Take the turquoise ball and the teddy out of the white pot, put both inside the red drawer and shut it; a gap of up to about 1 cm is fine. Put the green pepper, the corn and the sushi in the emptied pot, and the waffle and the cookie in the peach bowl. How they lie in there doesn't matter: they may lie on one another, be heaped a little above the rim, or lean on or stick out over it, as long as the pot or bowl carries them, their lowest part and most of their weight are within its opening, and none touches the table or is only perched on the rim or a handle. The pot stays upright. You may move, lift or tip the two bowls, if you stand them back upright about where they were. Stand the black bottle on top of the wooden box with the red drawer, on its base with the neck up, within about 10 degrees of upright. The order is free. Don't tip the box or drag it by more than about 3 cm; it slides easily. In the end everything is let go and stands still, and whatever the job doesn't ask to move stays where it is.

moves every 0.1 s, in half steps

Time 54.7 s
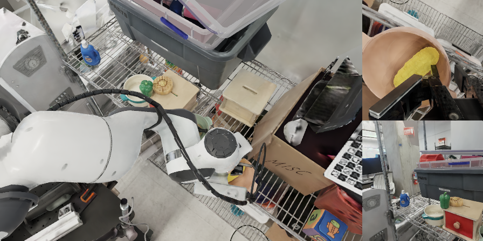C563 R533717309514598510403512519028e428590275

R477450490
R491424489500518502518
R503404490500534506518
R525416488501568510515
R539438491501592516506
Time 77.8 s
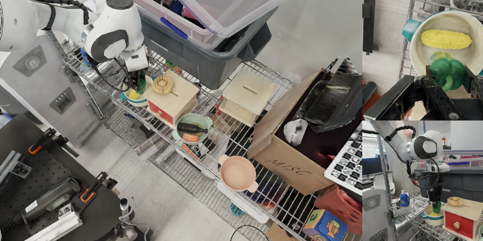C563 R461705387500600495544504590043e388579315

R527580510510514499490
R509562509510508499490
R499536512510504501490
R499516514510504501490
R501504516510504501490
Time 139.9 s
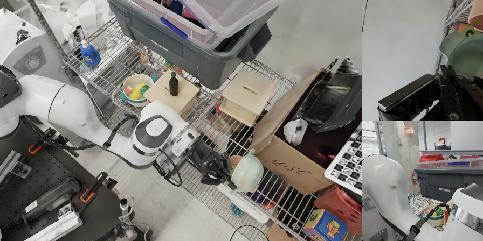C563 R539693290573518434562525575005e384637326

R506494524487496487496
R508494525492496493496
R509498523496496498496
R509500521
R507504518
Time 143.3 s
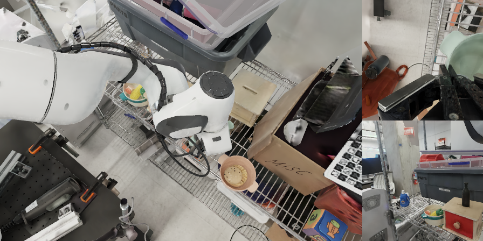C563 R514696322493600504550500587005e415577288

R428592593564498566496
R434600592558498560496
R448604583543498545496
R459606575530498532496
R462594564519500519496
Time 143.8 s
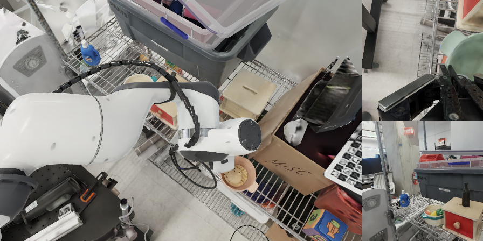C563 R506708330466589530551491586005e427591279

R458580555511500513496
R461556546507500509496
R467538538508500507496
R474528532506500504496
R476528530506502504496
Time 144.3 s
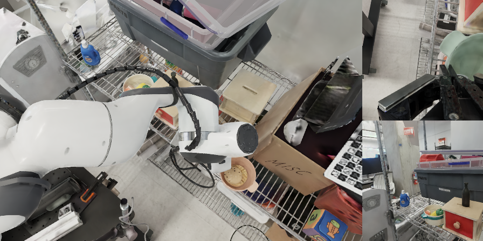C563 R505713333463588531551490586005e428596280

R474528530506502504496
R472530528506502506496
R474530524
R481524515
R489514507500500500522
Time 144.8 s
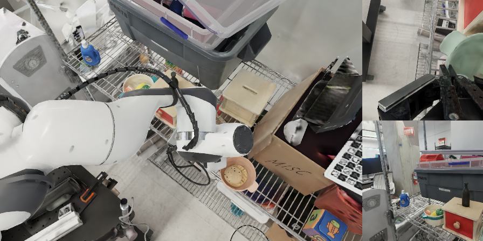C563 R501716337461586534551490585006e428598281

R500502502500500498522
R502502498498500498520
R502502496498500498510
R502500494
R500500496
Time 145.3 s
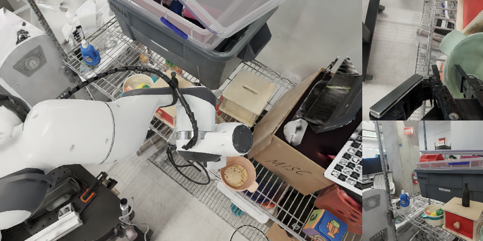C563 R502717337462586534551489585027e428598281

R498500496
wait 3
R498496498
R500496498
R500496498
R498496498
R498496500
R498496500
hold
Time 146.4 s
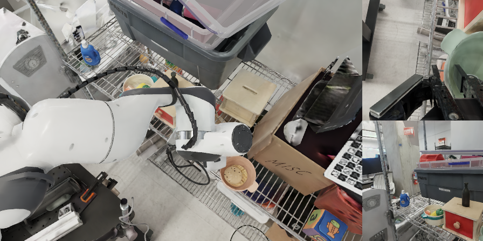C563 R502717337462586533551490585027e428598282

hold
hold
hold
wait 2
R512478493
R525456486
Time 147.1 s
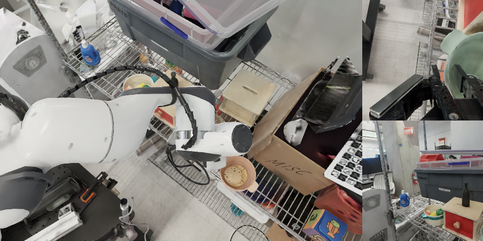C563 R502716337462586533551489585027e428596282

R541430461495498488500
R550408439488496473500
R559418418479494459500
R560436406471494446500
R554466403468492440500
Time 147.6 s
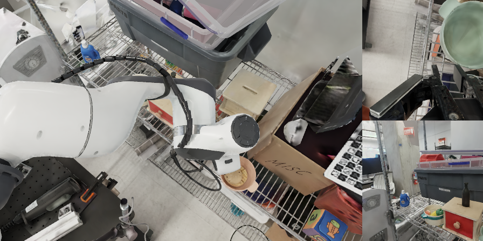C563 R516703325484596525547485587027e423585281

R547490401466490436500
R545508399464490434500
R545514397464490434500
R547516399466490438500
R551514401468490440500
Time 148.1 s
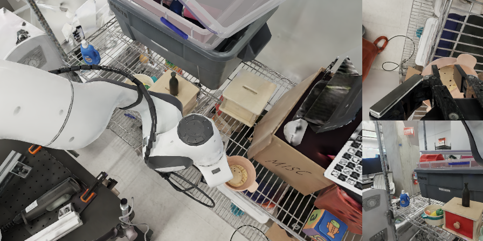C563 R528703306527596504538485592027e416577286

R552512413473490450500
R555516425477492458500
R553522449482492471500
R552526469485492479500
R541524491491494487500
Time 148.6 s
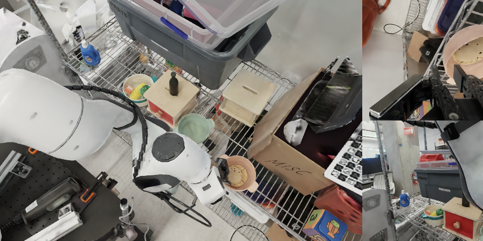C563 R535705292548587494532488594027e417580289

R532518506494494494500
R527512514496494496500
R527508516498496496500
R525508516
R523510514
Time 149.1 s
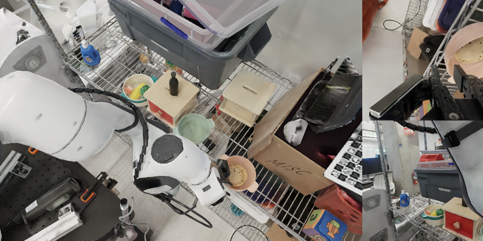C563 R536706292550586494531489594027e417582289

R521510511
R517510509
R512508505
R506504500
hold
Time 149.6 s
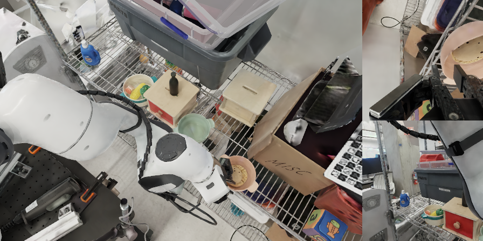C563 R539707293551586493529490595027e419585290

hold
R498496500
R496496500
R496498500
R496498500
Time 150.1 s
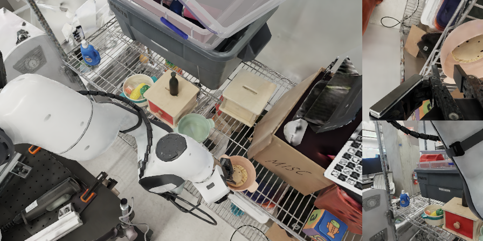C563 R539707293551585493530489595027e419585290

R496498500
R496498500
R496498500
R496498500
R496498500
R496498500
R496498500
R496498500
R494498500
R494500500
R494502500
R494502500
R494502502
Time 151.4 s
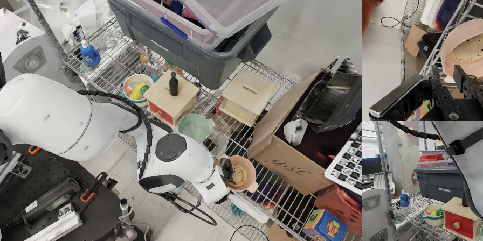C563 R539707293551586493530489595027e419584290

R496500502
hold
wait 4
R514516497
R528532496
R538544496
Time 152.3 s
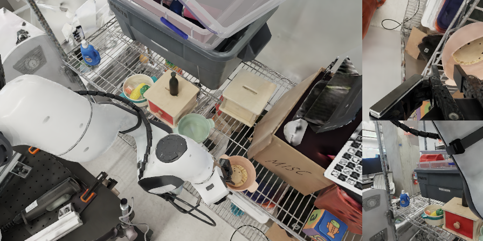C563 R538708292550586494531489595027e419585289

R548552497
R548556499
R542554501
R536542504
R530530506
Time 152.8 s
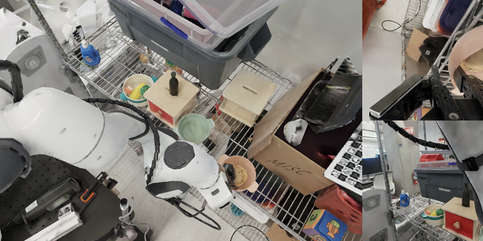C563 R542715291549587494531489595027e423590288

R528518508
R524514508
R522512507
R520514505
R518514505498498498474
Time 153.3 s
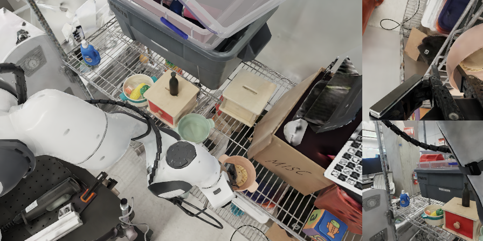C563 R543715292550586494530489595025e423592288

R514512503498500498474
R510506501498500498477
R504500498500500500487
R502496496
R498496496
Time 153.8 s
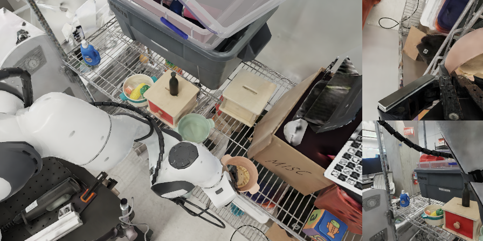C563 R545717292551586494530489595005e424595288

R498496498
R496496500
R496496502
R496496502
R496496502
R490480499
R482464499
R482466497
R480472497
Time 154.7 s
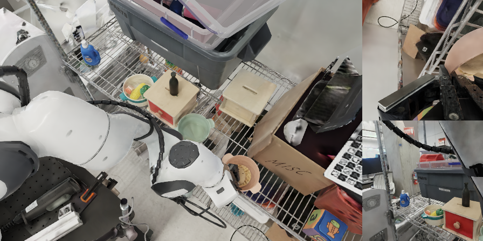C563 R546714292551586494530488595005e424593288

R484484497
R492492497
R492496497
R492496497
R494494498
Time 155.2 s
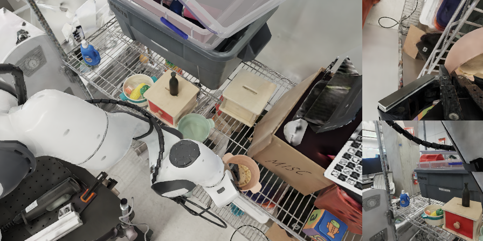C563 R546713292551586494530489595005e423592288

R494494498
R494494498
R494494500
R494496500
R492496499
R492498499
R492498499
R492500497
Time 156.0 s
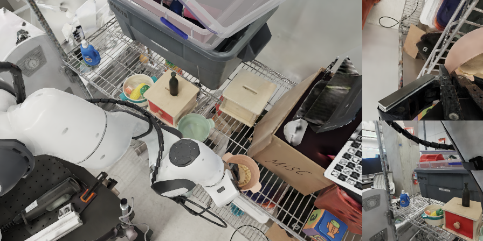C563 R545713292550586494530489595005e423592288

R494500498
hold
hold
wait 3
R523496485
R542492471
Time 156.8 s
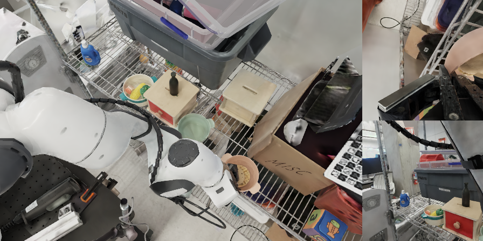C563 R545712291550586493530490595005e423591287

R576488441
R606488417502500498496
R629494400
R639506393506500496496
R632522408506498496496
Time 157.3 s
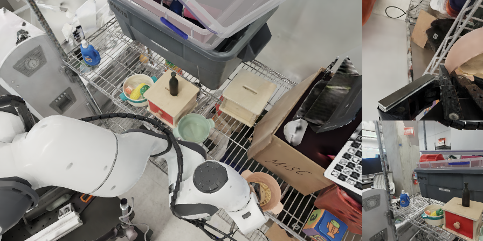C563 R560707273550586493531490595005e429595276

R621532426506498496496
R597544454506498494496
R580550475506498494496
R554554496504498494496
R536556504504498496496
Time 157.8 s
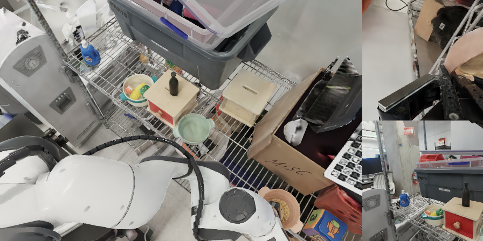C563 R571712263550586494531489595005e434608267

R526542508
R522530507
R520518503
R518512501
R516512499
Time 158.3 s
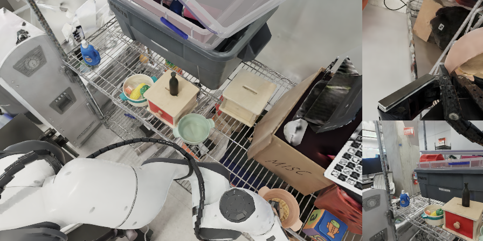C563 R572715264551586494530489595005e435612266

R514514499
R516512501
R518504503
R516494507502500496522
R510494507500498498522
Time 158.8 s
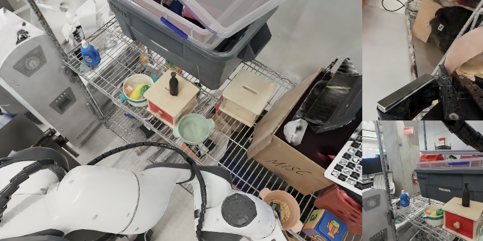C563 R574717264551586495530487594011e435616265

R506494506500500498520
R500496502500500500510
hold
R496500500
R496500500
R496500500
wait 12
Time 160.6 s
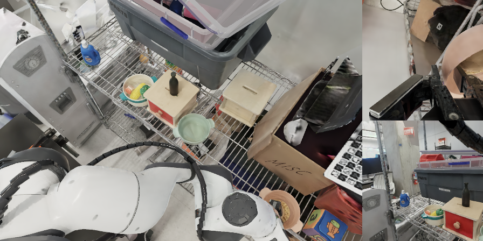C563 R574717264551586496530487595027e435617265

hold
R498496500
R498496500
hold
hold
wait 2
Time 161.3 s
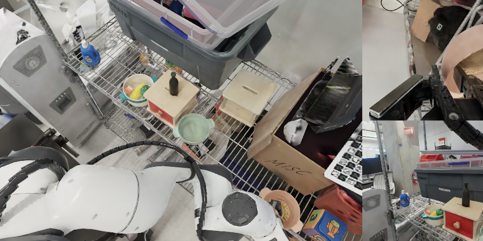C563 R574716264551586496530487594027e435615265

hold
hold
R490484499
R480470501
R464432502
R452398505
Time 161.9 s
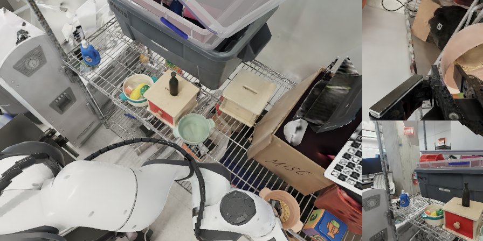C563 R572712264551586495531487594027e435609266

R446382504
R442376502
R450398499498496500540
R460424495498496500540
R472458492496496500540
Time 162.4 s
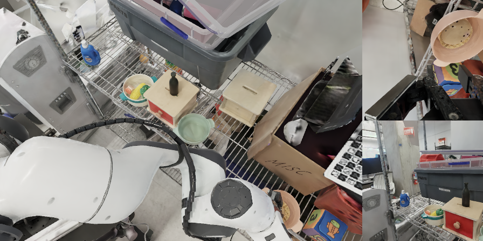C563 R566692266551586496532485594044e429589268

R485484491496496500540
R500498494496496500540
R514502495496496498531
R518500497496496498521
R518500497496496498512
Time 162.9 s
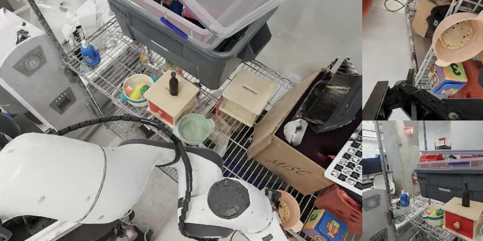C563 R564691265550586496532486594087e428586268

R518500497496496498500
R518500497496496498500
R518500497496496498500
R518500499496496498500
R516502499
